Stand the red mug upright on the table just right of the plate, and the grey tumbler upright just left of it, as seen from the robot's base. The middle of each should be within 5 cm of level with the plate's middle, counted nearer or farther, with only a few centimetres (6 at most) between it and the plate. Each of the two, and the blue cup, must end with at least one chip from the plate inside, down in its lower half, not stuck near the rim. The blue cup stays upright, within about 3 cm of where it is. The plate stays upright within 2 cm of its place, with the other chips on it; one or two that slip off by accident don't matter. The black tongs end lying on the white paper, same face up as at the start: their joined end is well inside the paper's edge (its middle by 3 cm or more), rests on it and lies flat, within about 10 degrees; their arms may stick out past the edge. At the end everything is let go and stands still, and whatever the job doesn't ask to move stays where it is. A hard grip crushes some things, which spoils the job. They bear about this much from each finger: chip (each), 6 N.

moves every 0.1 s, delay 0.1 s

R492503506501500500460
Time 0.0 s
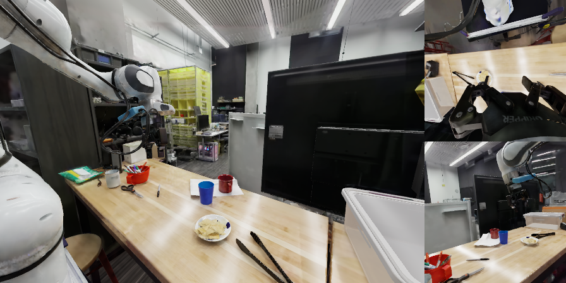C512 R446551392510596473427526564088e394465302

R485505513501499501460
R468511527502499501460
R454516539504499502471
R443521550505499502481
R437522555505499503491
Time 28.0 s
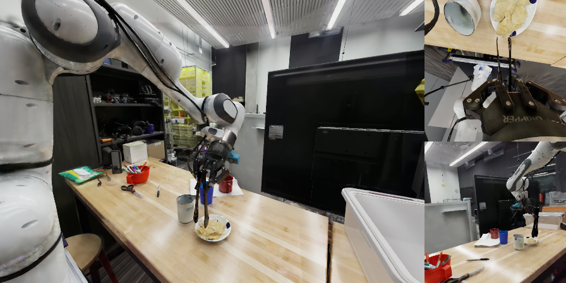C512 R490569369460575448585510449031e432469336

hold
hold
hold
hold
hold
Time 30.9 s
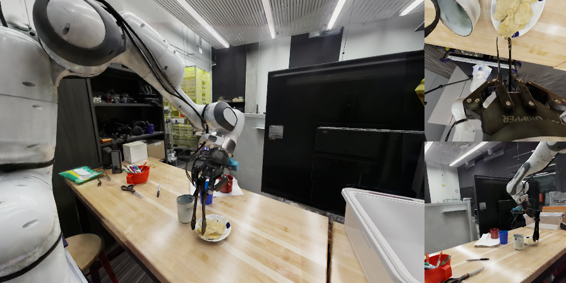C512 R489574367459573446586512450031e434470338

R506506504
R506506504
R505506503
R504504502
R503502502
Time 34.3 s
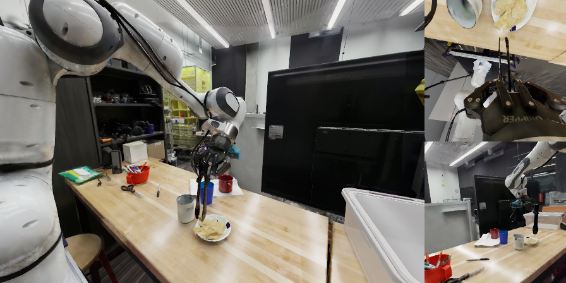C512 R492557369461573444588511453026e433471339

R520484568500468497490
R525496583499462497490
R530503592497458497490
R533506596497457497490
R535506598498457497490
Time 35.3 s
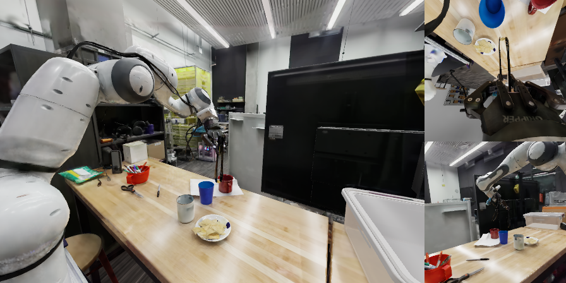C512 R512552430534573440586502551026e435487365

R528504594500459498490
R524505587500462498490
R517512563500473499490
R511519543501482499490
R506517527501490500490
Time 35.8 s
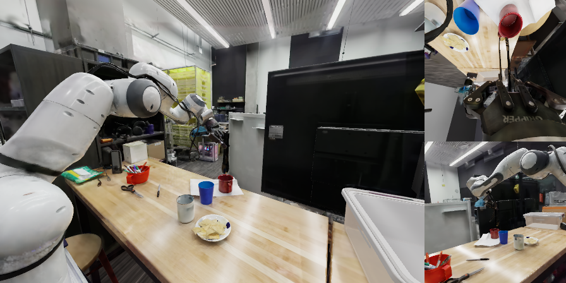C512 R520554455557571458559501581026e435495373

R503511519501493500490
R501505515501495500490
R500502513502496500490
R499502513502496500490
R499502512502496500490
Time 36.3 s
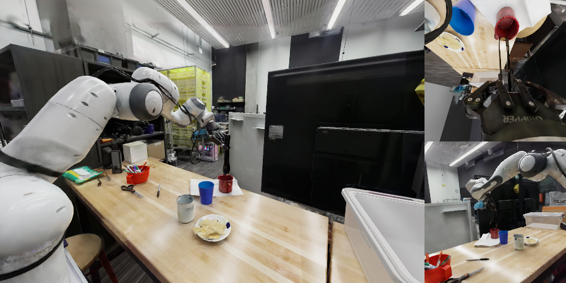C512 R521556457558571460556501583026e436497375

R499503510501497500490
R499502507
R499502504
R499501502
hold
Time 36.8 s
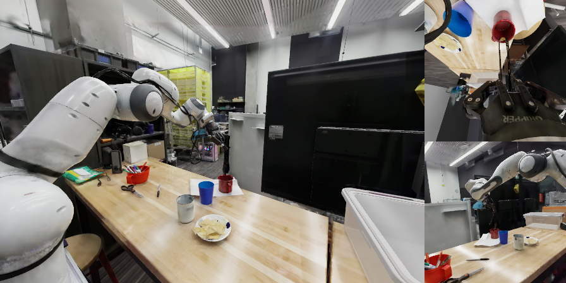C512 R521557460559571462554500584026e436498375

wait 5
R500508500
R500517501
R499529502
R499538502
R499544500
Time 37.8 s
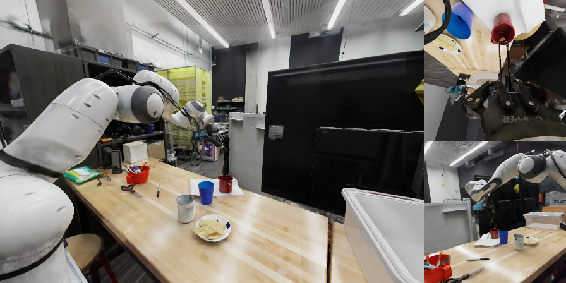C512 R521563461559571462553502585026e436499376

R500545498
R500540497
R501535496
R500522495502502499490
R500512495502502499490
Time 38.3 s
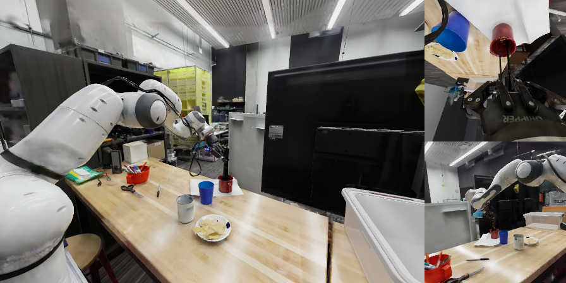C512 R520577462559571462552502585026e437503379

R500504495502502499490
R500501495502502499490
R500501495502502499490
R500501495502502499490
R500501494
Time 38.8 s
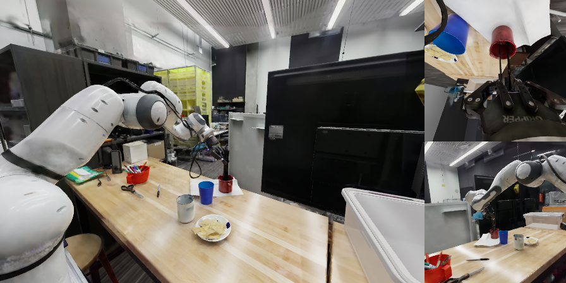C512 R521578462559571462553501585026e438504379

R500500495
R499498495
R499497497
R499497498
hold
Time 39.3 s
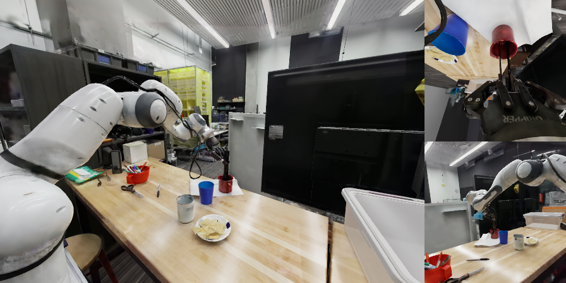C512 R521578461559572462554500584026e438502378

hold
hold
hold
hold
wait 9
R500501501500500500514
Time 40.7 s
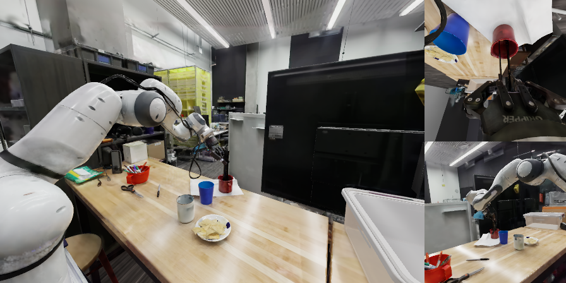C512 R520578461559572462554501584026e438502378

R500500501500500500505
R500500501500500500505
hold
hold
hold
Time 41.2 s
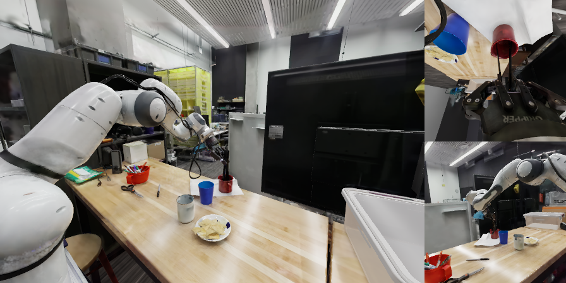C512 R520578461559572462554501584031e438502378

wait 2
R500493502
R501486502
R500479501500500500468
R500473500499500500468
R498462497498500501471
R496450494497500501475
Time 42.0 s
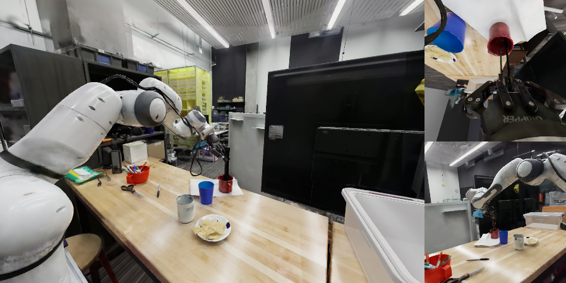C512 R522573463560572464554497584025e437501377

R494438492497500501475
R492431492497500502475
R487444479497500503490
R482460467497501503490
R474481443497503504490
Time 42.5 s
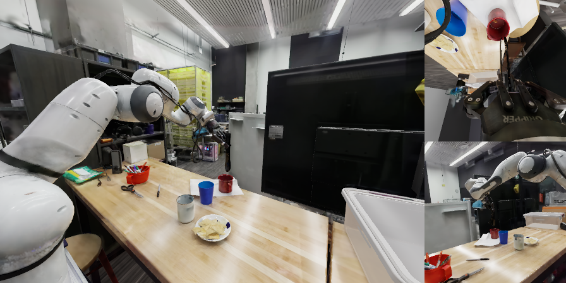C512 R522551461561571464554495584025e435495373

R467495423497505505490
R462502406498507505490
R458505398500507505490
R456506394501507505490
R454507392502506504490
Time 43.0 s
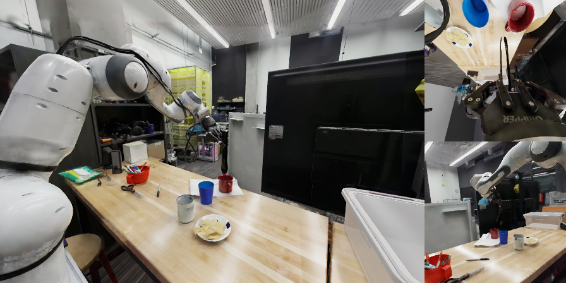C512 R515549437557570457560499580025e429479357

R454508392503506504490
R453509392503506504490
R453510393503507504490
R454510395504507504490
R455511398504507504490
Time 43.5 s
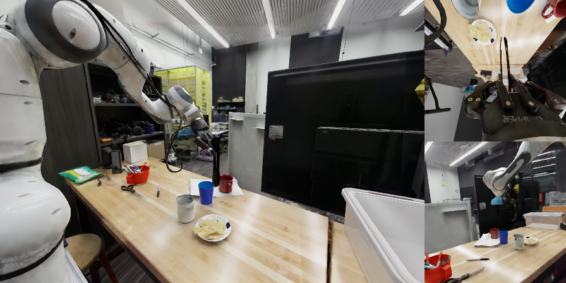C512 R503550404552571452567501574025e418466333

R456511400505506504490
R462522417505505503490
R467533434505504503490
R474546457504503503490
R481554473503502503490
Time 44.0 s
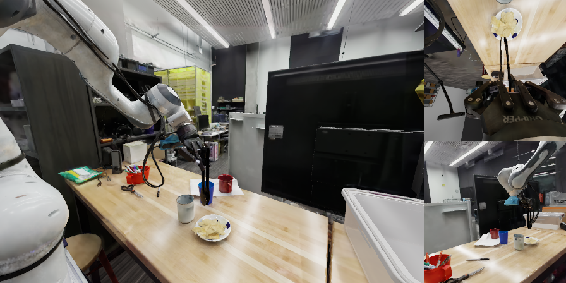C512 R493556378549573451571500571025e409463314

R487551484502502502490
R492545488
R496529491
R498517492
R499508493500501500514
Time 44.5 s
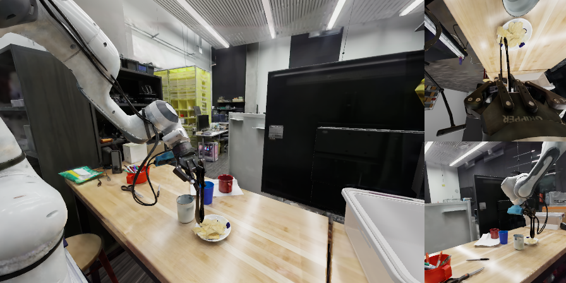C512 R490570376547574452571500570025e409463314

R499505493501500500507
R499504493501500500507
R499504493
R498502494
R498500496
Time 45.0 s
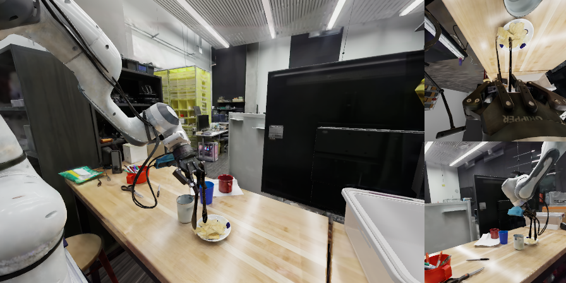C512 R490572374547574452572500570032e409463315

R498498498
R499498499
hold
hold
hold
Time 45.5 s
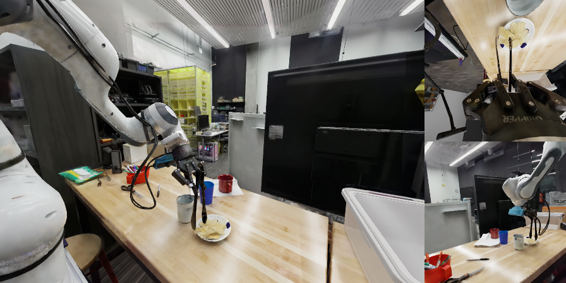C512 R490571374547574453572499570032e409463314

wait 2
R498501502499505500500
R495502503499509500500
R492506504499513501500
R489510506498517502500
R490513507498514502500
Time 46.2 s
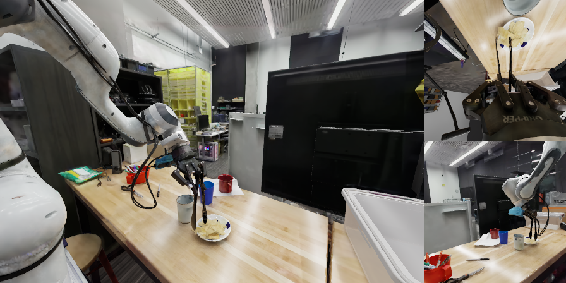C512 R489573373544575451577497564032e409463315

R492514507497510502500
R494514506497507502500
R494512504497505502500
R494507504498504502500
R495504505499504502500
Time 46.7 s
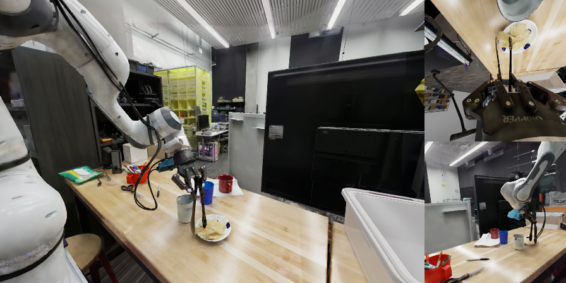C512 R488577374541574447580498560032e412463320

R495501506499503502500
R495501506499503502500
R495501505499503502500
R495501505499503502500
R496501504499503502500
R497500502498503501500
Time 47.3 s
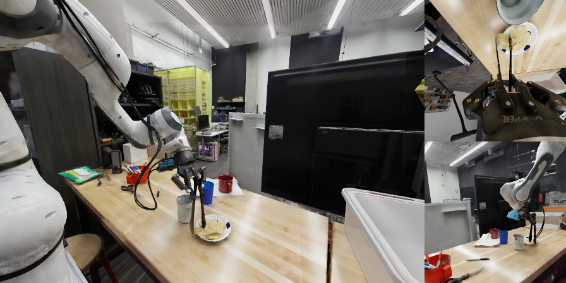C512 R487578375540575447581499559032e413463321

hold
hold
hold
R500499498
R500499498
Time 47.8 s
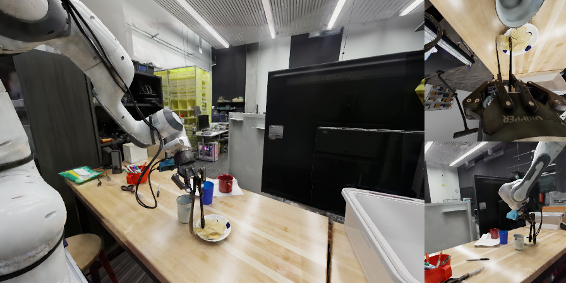C512 R487578375538574445582500557032e414463323

hold
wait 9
R499499499501499500468
R499500499500499500468
R499500499500499500470
R500501500500499500473
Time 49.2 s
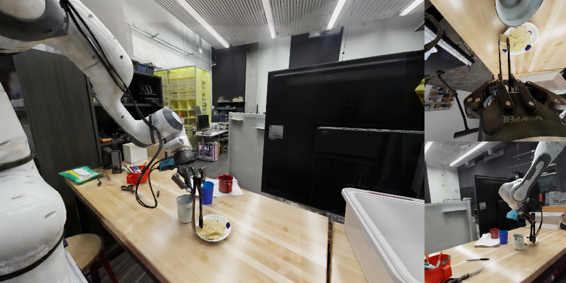C512 R487577375538574445582500557027e413463322

R500501500500499500473
R501501501500499500473
R501496501
R501491501
R501477501
R501465500
R501448500
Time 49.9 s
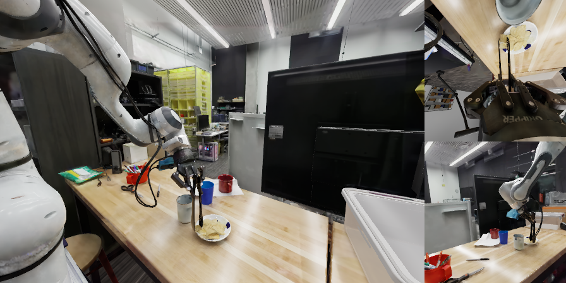C512 R487574375539574445582499557027e412463320

R500437502
R500439511
R500446520500498503490
R503466543499496503490
R505484562498495503490
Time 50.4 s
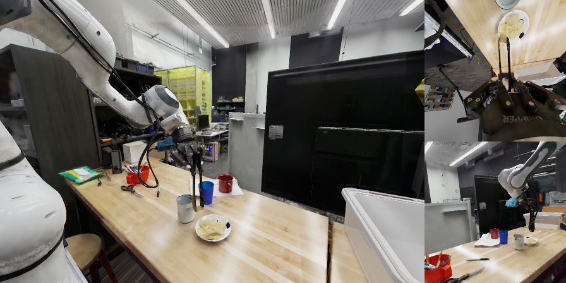C512 R488553378542574447581496559027e409463316

R507497579496495503490
R509506590495495503490
R512510595495495503490
R515510597495495502490
R516508594495495501490
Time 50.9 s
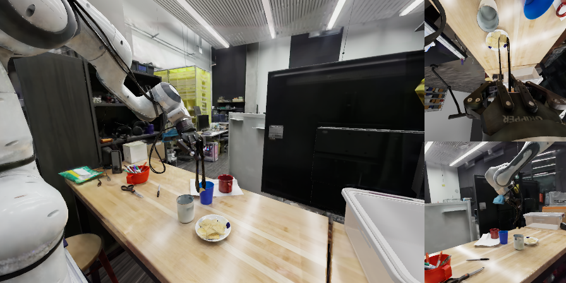C512 R489552406546574451575497566027e416466332

R517506590494495500490
R516505574494496500490
R514504559495496500490
R512503538495498500490
R510501523496498500490
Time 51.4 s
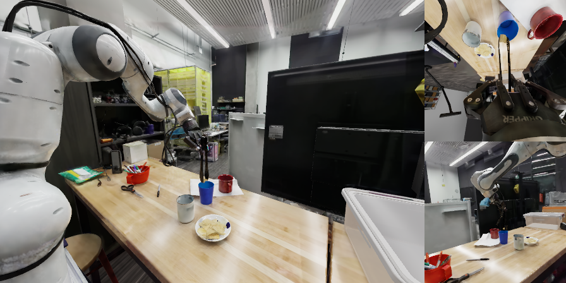C512 R492553429548573452572498569027e424473350

R508500514496499500490
R507500510497499499490
R506500508497499499490
R505501507497498499490
R505502506497499499490
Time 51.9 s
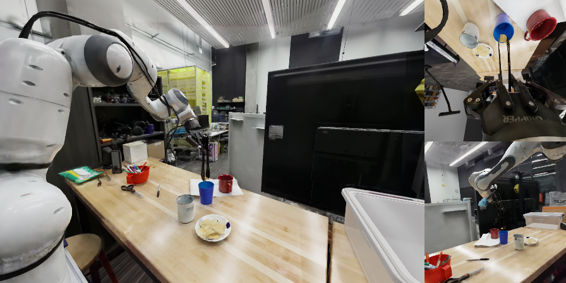C512 R493553432548573451572499569027e425475354

R503502505
R503502503
R502500501
hold
R500498498
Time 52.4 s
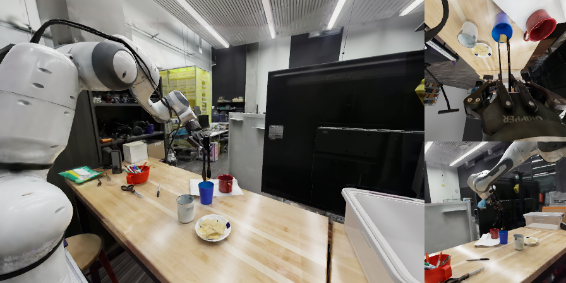C512 R494554433549571450572500570027e426477356

R499498498
R499499498
R499499498
R499499498
R499499498
R499499498
R499499498
R499500498
R499500498
R499501498
R499501498
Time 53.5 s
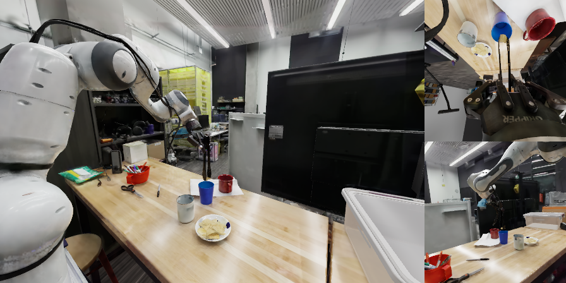C512 R494553433549571450572500569027e426477356

R499501498
hold
hold
hold
hold
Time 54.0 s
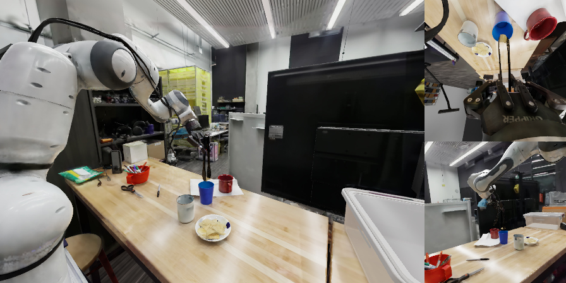C512 R494553432549571449572500570027e426476356

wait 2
R499510501
R499519501
R498531502
R498540503
R499546505
R500549506
